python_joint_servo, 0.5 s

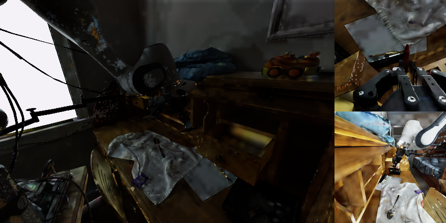R joints -2 7 7 -131 -12 159 30, 612 62 214, 36 -2 -93, 20 98 6, 9. Camera 357 -394 490, 32 88 -35, 93 -36 -6
arm.servo_j([-0.032, 0.126, 0.131, -2.286, -0.217, 2.778, 0.518])
arm.gripper.move(0.009)

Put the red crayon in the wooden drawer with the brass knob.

arm.servo_j([-0.045, -0.115, 0.059, -2.365, 0.276, 2.772, -0.359])
arm.gripper.move(0.000)
